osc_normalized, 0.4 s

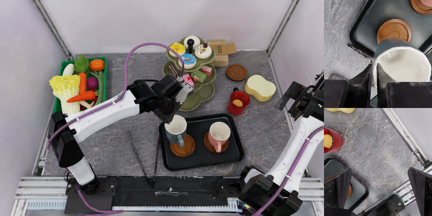R 206 -455 253, 54 -38 -75, -59 -81 -1, 92. L 225 -16 186, 29 -37 -88, -72 -69 4, 6. Camera -167 -26 940, 50 5 -86, 2 -100 -5

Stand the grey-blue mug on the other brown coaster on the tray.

[0.000, 0.000, 0.000, 0.000, 0.000, 0.000, -1.00, -0.083, -0.096, -0.020, 0.008, -0.004, -0.015, 1.00]
